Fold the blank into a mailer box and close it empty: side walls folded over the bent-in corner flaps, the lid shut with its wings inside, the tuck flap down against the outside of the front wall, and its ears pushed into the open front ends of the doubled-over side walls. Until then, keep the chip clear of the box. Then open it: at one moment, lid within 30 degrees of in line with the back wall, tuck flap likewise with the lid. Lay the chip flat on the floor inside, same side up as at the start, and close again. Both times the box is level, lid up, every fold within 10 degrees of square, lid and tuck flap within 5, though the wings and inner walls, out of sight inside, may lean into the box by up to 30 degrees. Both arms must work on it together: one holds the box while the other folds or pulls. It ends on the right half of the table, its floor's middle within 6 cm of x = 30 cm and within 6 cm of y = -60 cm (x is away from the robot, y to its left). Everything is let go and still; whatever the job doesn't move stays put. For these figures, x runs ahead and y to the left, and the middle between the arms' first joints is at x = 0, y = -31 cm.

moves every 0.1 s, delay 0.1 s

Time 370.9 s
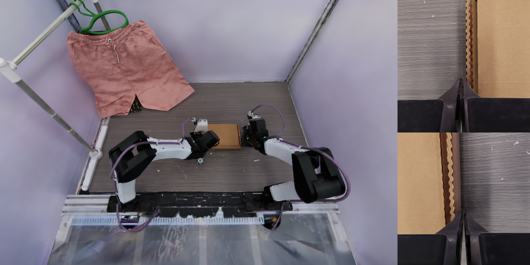C560 R556709356487578561598519497000 L501706355498563577600503500000

hold
hold
hold
hold
hold
hold
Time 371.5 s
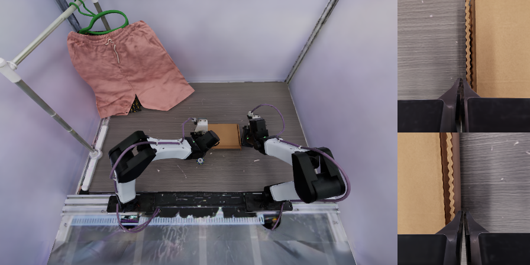C560 R556709356487578561598519497000 L501706355499563577600503499000

L501500500
hold
L502500500
L503500501
L503500501
L503500500
hold
L501502499
L494500496
